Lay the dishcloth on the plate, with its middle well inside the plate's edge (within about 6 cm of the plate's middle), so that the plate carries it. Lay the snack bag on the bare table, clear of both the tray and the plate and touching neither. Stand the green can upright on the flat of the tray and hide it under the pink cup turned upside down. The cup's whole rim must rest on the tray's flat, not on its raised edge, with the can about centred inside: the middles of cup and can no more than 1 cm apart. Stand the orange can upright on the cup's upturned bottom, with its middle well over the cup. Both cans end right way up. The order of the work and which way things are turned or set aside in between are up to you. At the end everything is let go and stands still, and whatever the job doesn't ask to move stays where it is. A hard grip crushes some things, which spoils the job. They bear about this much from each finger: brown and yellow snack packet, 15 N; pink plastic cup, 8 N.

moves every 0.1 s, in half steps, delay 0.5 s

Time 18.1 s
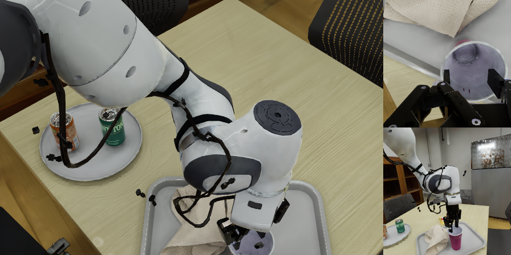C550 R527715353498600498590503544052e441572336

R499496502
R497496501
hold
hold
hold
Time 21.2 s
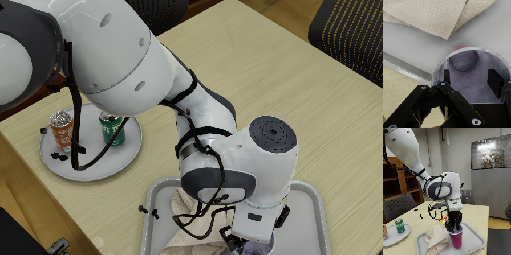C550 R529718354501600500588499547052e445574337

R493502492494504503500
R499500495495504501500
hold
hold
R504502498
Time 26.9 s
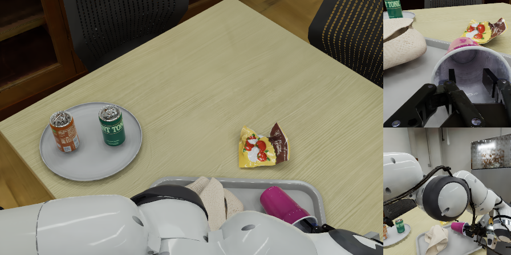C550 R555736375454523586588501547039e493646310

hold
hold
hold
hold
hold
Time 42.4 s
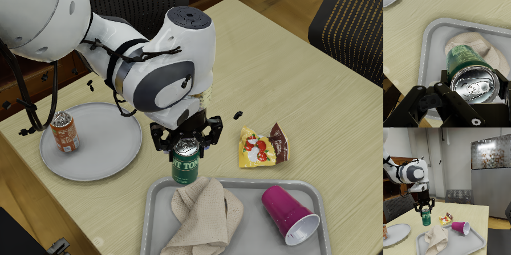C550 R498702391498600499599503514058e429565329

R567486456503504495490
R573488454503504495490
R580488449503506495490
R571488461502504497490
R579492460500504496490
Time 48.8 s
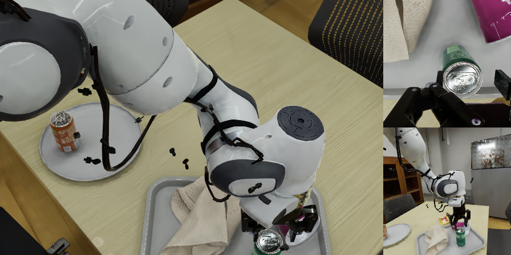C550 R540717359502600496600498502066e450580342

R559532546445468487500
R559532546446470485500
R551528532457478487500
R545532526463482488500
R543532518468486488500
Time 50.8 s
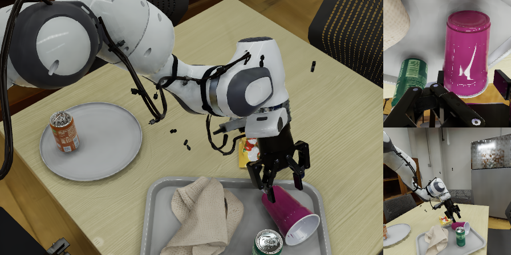C550 R551725384524585453589500545066e446605368

R504506498
hold
R500494500
R497494501
R496496500
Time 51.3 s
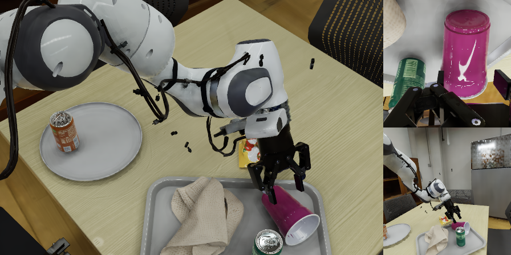C550 R552727384526582450589500545066e446607369

R496498500
R494498499
R494498499
R494498499
R495498497
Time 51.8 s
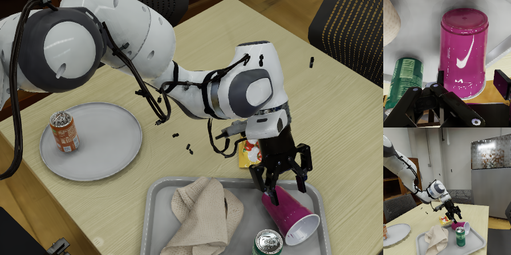C550 R553727383527581448589499545066e446609370

R495498497
R495498497
R497498498
R496498500
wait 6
R500508504
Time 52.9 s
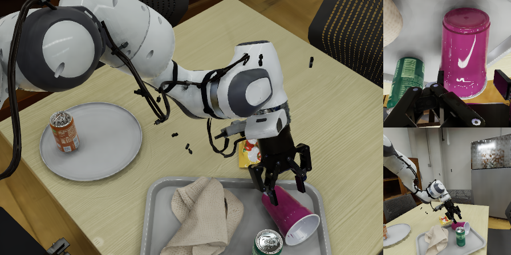C550 R552726383526582449589500545066e446609370

R500512507
R499516509
R500522512
R499526513
R501528514
R505532512
R508534509
R511534509
R513536510
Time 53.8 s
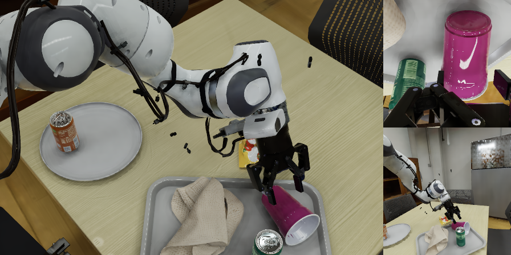C550 R551727384526582449589500545066e446608370

R515538511
R516536512
R518538513
R520540514
R520538514
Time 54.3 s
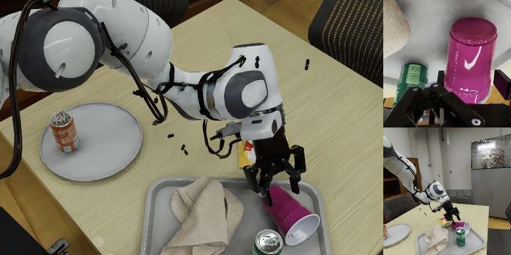C550 R549730384525582448589501545066e446609370

R520540514
R520542514
R520540514
R520542514
R519542516
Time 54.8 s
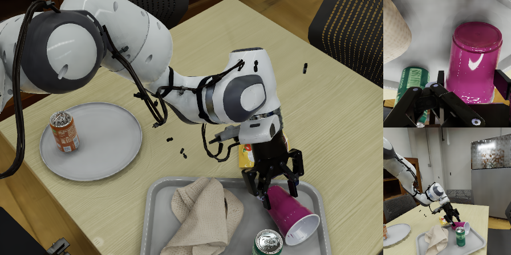C550 R549732384525581447589502546066e446611371

R519542516
R519542516
R517544515
R518542513
R518544513
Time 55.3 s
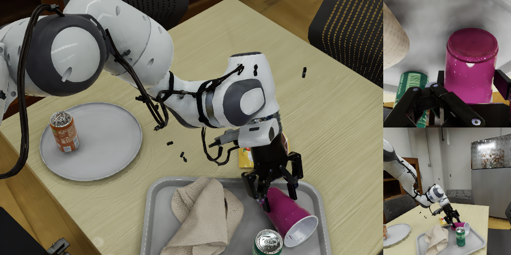C550 R549735384526581447589502546066e446613371

R518546513505502499500
R518550513505502499500
R516554512505502499500
R514560513505502499500
R500500500500500500500
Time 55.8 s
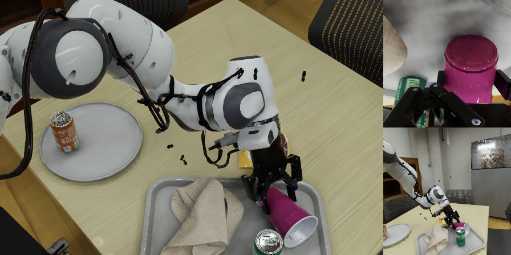C550 R549737384526581447589502546066e447615372

hold
hold
hold
R501482498
R501462498
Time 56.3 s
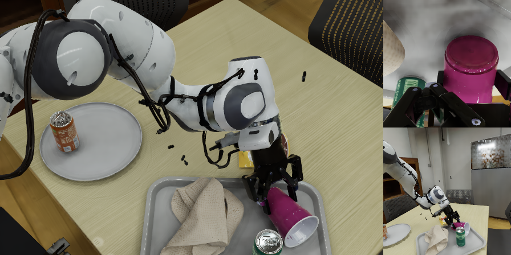C550 R550737384526581447589501546066e447614372

R499428497
R498400496
R495418497
R493448496
R492478493
R496498491
R498502492
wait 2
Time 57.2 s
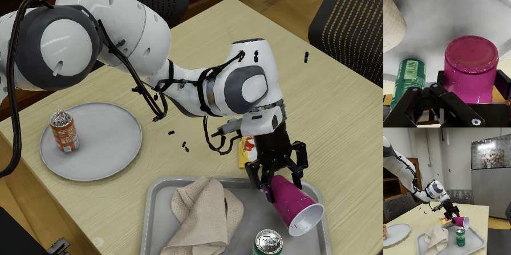C550 R550724385527581448589500545066e445608370

R505498503
R505498503
R505498503
R505498503
R505498503
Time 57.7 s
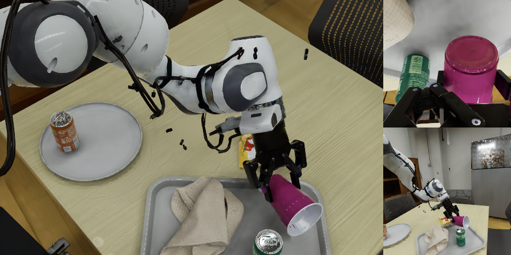C550 R549724384526581447589501546066e444606369

R503500502
hold
hold
hold
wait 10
R500486500507500504500
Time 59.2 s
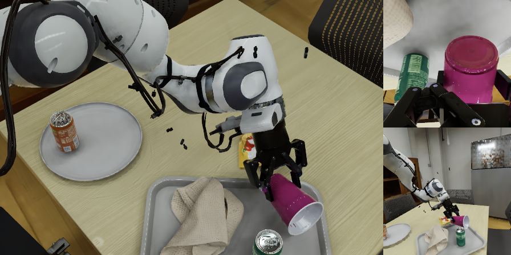C550 R550724384526581447589502546066e444606369

R499474502515500506500
R498454503527502513500
R493438505541502521500
R486430504550502525500
R479428504557502529500
R472432505560500528500
R467436504560500528500
R466440503559500525500
R464442502559500525500
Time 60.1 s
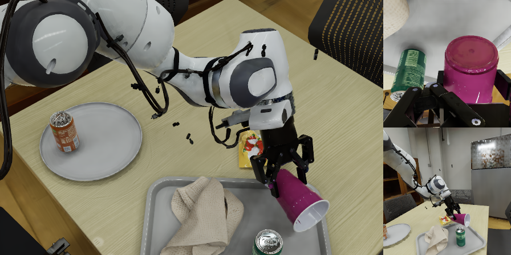C550 R553717384521587455589502546066e447601364

R464446498558500524500
R465448493558500524500
R462450485556500523500
R458452480555502525500
R457454475553502524500
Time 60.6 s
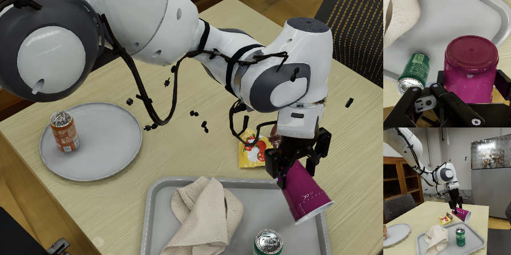C550 R552706382504599485589503545066e452587349

R456458472553502524500
R458466469553502524500
R460472465553502524500
R462478462551502523500
R463482460551504523500
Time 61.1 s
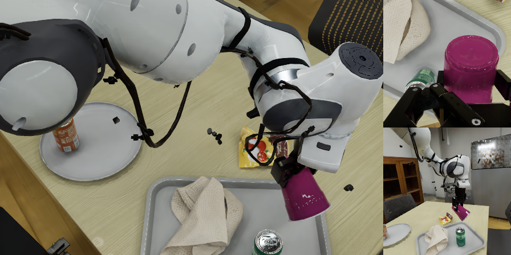C550 R550699378489598518589502545066e456580335

R465486461551504523500
R468490460551504523500
R471496458550504522500
R475502460545504522500
R484506472535504516500
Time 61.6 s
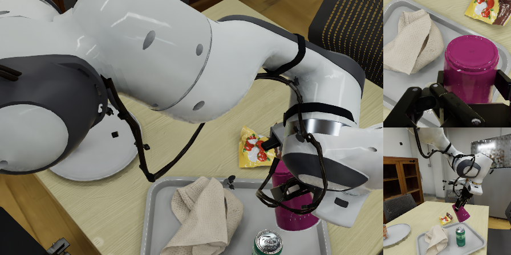C550 R545695370474585547589502546066e460579325

R490508481527504513500
R495506488523504511500
R496506491520504509500
R499506490517504510500
R501506491514504508500
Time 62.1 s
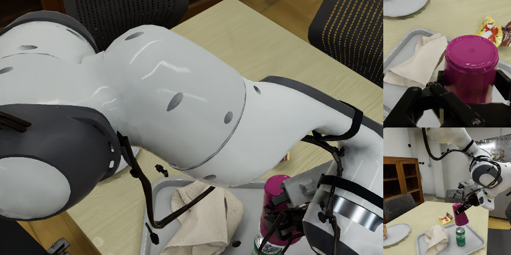C550 R540694360464563569589500546066e466581316

R502508497514504508500
R504512500512504507500
R503516502512504507500
R505514503510504506500
R505510503509504505500
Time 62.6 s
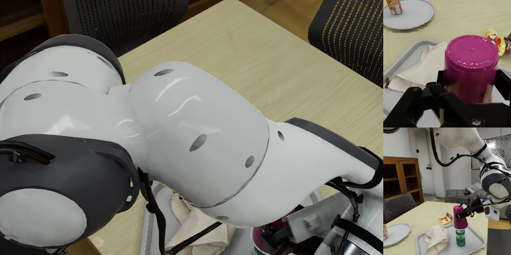C550 R538695356461553575589500546066e471585313

R507504504505504503500
R507500504503506502500
R506498506503506502500
R506498506503506502500
R502500504
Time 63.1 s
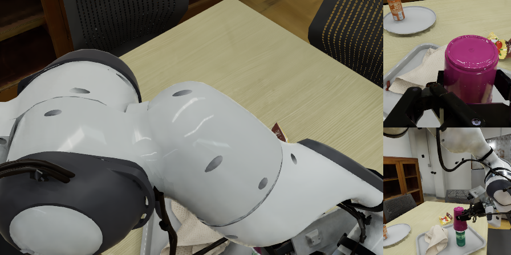C550 R537697355459547578589500547066e474588312

hold
hold
hold
hold
hold
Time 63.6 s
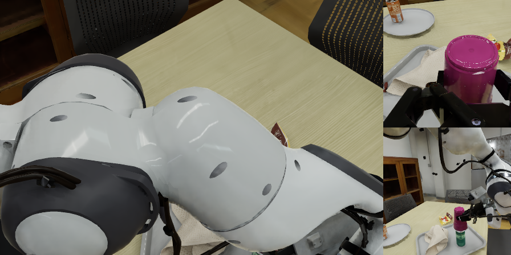C550 R538697356460546579589499545066e474589311

hold
hold
hold
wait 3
R503520499
R504540498
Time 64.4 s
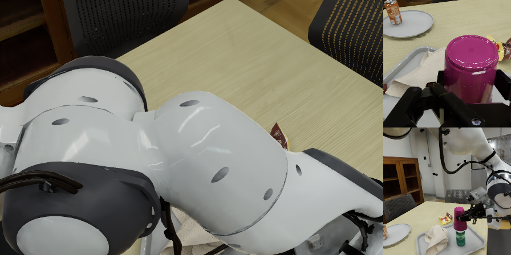C550 R538697356460545580589500545066e475589311

R504566498
R503590499
R503582499
R505584499504496498500
R511578497505496496500
R515568497503496495500
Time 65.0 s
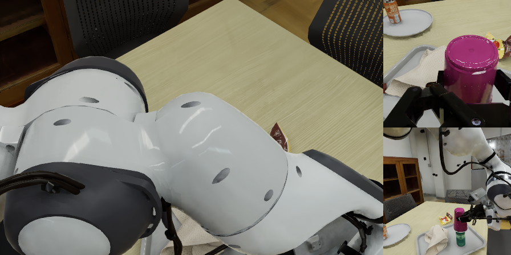C550 R538700355461546580590501543066e476590311

R515562497503496495500
R515554497503494495500
R514546499503494495500
R513542498503496495500
R513536498503496495500
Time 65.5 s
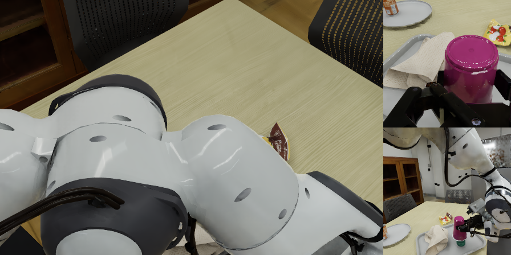C550 R537715356461546580590503543066e480597312

R511532497504496493500
R511524497504496493500
R511524497504496493500
R511524497503496495500
R511522497505496496500
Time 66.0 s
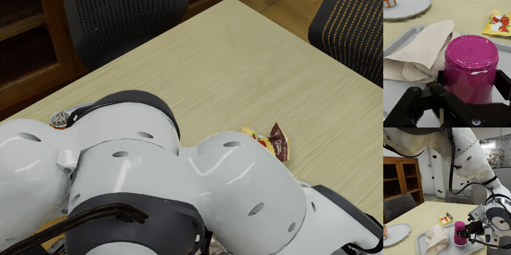C550 R537722356460546580590503543066e484602312

R508522498505496496500
R508522498505496496500
R508518498503496495520
R508514498503496495520
R508510498503496495518
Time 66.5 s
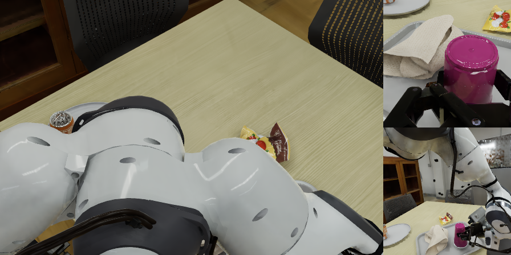C550 R537725356461546580590503543066e485604312

R508510498504496493508
R508510498503496495500
R508510498503496495500
R506510497503496495500
R504508498
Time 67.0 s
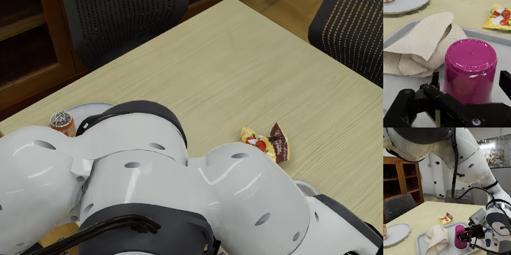C550 R537726355460545580590503543086e485606312

R501504498
hold
hold
R497496501
R497496501
